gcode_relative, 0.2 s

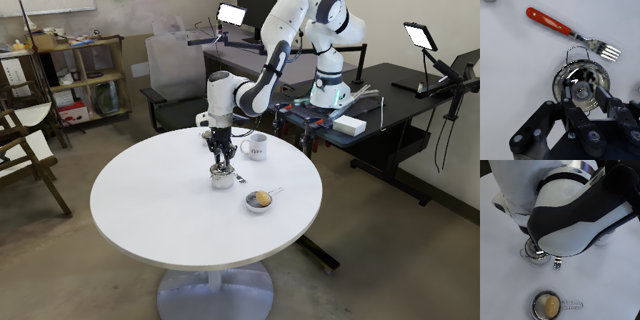R 646 81 98, 0 0 -100, -29 96 0, 41. Camera 1220 1002 799, -49 -69 -54, -81 58 0

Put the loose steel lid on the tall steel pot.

G91 G1 X-11.4 Y-8.4 Z12.7 A0.1 B-0.1 C10.1 S40.1
